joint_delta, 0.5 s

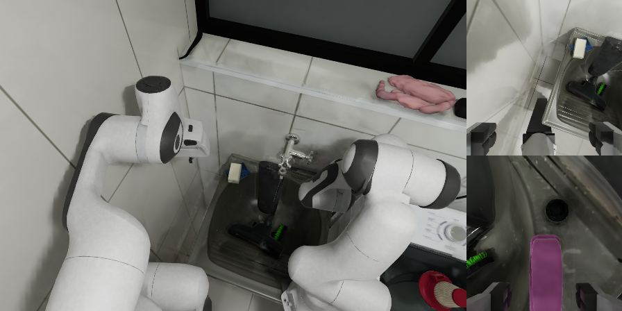R joints -28 19 8 -156 -9 178 7, 382 -343 44, 7 2 -100, 46 -89 2, 54. L joints -3 -44 -2 -142 -1 97 41, 316 199 452, 0 1 -100, -1 -100 -1, 78. Camera -108 49 1107, 55 -2 -83, -2 -100 1

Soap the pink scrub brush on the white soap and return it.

R478536517518500510489499
